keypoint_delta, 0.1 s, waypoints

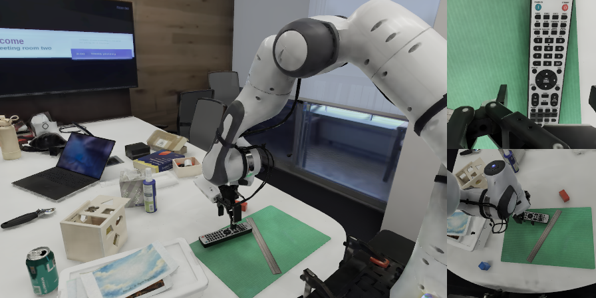R 26 589 858, 1 100 0, -48 0 88, 87. Camera 662, 1 34 94, 100 -2 0

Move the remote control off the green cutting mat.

R500503501501500500500501500
